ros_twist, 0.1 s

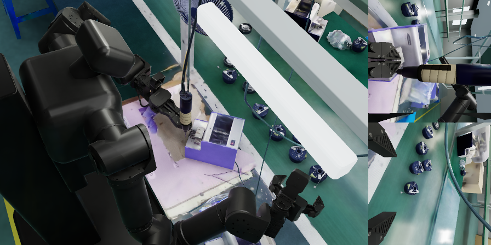R 489 -440 159, 75 32 -57, 40 -92 0, 108. L 304 -35 113, 33 -93 -19, -94 -33 0, 3. Camera -82 -717 1238, 28 51 -82, 88 -48 0

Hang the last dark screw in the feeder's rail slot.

right_twist: {linear: {x: 0.000, y: 0.000, z: 0.000}, angular: {x: 0.00, y: 0.00, z: 0.00}}
right_gripper: {position: 0.108}
left_twist: {linear: {x: 0.008, y: -0.018, z: -0.013}, angular: {x: 0.00, y: 0.00, z: 0.00}}
left_gripper: {position: 0.000}
